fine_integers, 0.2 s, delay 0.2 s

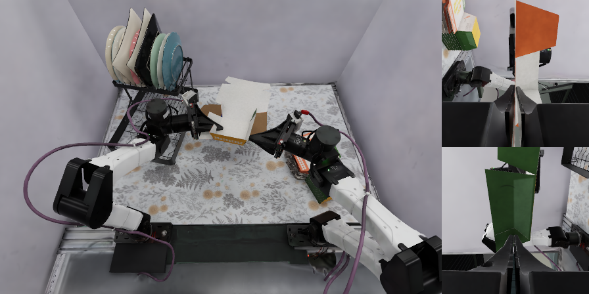R 221 -70 309, 49 87 0, -4 2 -100, 0. L 273 34 286, 19 -98 -1, 2 0 100, 2. Camera -140 6 849, 52 3 -86, 2 -100 -2
22137,-6986,30937,-15242,4351,-3645,0,27253,3354,28610,15722,1631,1347,163

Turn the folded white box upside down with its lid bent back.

23103,-9374,31048,-15190,4641,-3936,0,27248,3354,28623,15718,1622,1352,0
